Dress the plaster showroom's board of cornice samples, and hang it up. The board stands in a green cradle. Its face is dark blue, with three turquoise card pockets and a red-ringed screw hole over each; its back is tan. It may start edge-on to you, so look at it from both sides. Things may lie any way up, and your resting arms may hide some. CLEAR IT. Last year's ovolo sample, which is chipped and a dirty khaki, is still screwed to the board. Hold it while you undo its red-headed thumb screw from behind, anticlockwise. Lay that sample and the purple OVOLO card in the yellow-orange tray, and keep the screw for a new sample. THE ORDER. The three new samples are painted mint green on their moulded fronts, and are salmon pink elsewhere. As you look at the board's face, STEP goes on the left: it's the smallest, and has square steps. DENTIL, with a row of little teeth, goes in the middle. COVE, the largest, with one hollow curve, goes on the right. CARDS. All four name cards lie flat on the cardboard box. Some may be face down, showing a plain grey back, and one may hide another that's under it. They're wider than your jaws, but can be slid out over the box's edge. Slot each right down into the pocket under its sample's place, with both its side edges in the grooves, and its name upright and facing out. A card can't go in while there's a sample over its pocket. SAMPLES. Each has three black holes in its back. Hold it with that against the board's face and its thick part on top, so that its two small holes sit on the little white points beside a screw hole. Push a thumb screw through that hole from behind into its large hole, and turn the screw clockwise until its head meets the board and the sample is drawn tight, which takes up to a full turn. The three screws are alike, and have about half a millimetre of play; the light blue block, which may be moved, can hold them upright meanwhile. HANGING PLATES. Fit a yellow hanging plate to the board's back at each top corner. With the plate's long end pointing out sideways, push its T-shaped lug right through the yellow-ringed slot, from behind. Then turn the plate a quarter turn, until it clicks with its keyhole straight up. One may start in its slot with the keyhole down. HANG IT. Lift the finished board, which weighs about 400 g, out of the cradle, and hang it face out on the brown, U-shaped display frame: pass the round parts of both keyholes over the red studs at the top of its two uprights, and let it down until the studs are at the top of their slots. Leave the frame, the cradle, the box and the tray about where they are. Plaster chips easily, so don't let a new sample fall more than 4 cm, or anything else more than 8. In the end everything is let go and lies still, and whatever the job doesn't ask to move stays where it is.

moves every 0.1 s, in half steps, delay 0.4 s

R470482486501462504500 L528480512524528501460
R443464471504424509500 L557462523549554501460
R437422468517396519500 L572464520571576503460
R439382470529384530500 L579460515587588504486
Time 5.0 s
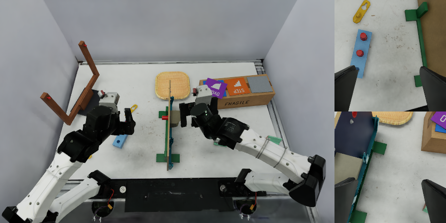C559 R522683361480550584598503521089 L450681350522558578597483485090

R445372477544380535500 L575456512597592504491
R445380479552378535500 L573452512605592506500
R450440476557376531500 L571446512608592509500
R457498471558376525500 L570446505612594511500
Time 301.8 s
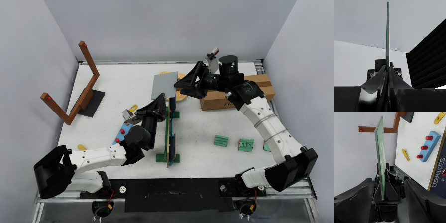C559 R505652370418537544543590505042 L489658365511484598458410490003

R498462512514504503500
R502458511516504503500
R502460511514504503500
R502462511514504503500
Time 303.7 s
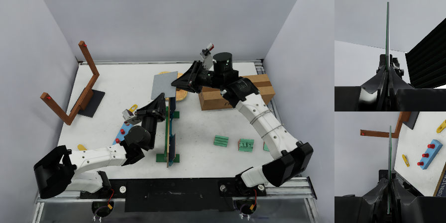C559 R501649373418534546543589511003 L489657365511483598458410489004

R500506500
R500506500
R500506500 L491498502500496500500
R500506500 L485496503502492498500
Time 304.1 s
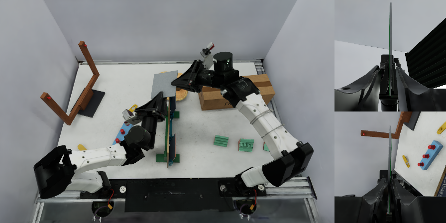C559 R501648373418534546543589512003 L489657365511483598458410489024

R500506500 L482498478502492498500
R500506500 L476502455502490498500
R500506500 L489524433497496506500
R500506500 L497538428493500513500
R500506500 L500516455493500515500
R500506500 L503490482493500517500
R500506500 L495432505497504506500
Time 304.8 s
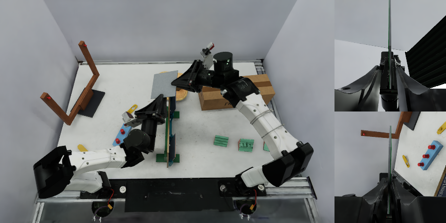C559 R501648373418534546543589512003 L490658360511483598458410489024

R500506500 L493382515501510494500
R500506500 L447376545508504481500
R500506500 L400402574511496476500
R500506500 L406504578504490489500
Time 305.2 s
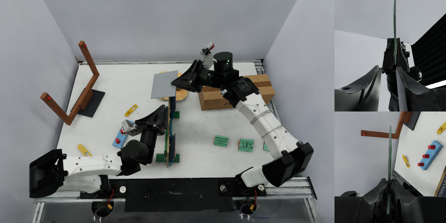C559 R501648373418534546543589512003 L491659352516485598463407492024

R500504500 L438576559498494498500
L492630533490504508500
L514642521488508512500
L508578512493504503500
